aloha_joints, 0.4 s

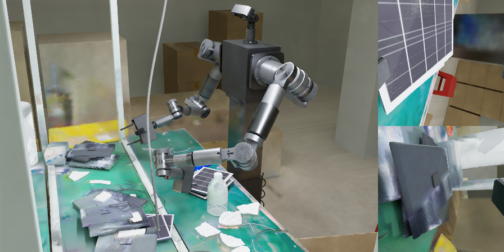R joints 111 -75 -121 -99 -26 57 -27, 566 -290 142, 93 -15 -33, 29 -28 92, 80. L joints -128 -73 142 -59 -101 101 19, 356 219 119, -69 -59 -42, -32 -27 91, 80. Camera 951 1735 944, -32 -88 -34, -94 35 0
[-2.238, -1.274, 2.483, -1.038, -1.769, 1.765, 0.334, 1.00, 1.934, -1.309, -2.107, -1.726, -0.450, 0.989, -0.463, 0.99]

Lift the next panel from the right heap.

[-2.238, -1.274, 2.483, -1.038, -1.769, 1.765, 0.334, 1.00, 1.966, -1.329, -2.152, -1.660, -0.498, 1.004, -0.420, 1.00]
